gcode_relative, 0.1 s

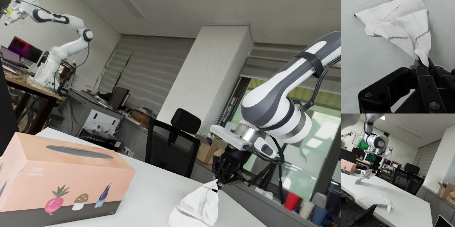R 497 75 149, 14 5 -99, 98 16 15, 7. Camera 43 465 261, 95 -31 7, -30 -85 44

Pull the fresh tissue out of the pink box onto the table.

G91 G1 X3.4 Y-9.1 Z-14.6 A0.0 B0.2 C-0.1 S0.0
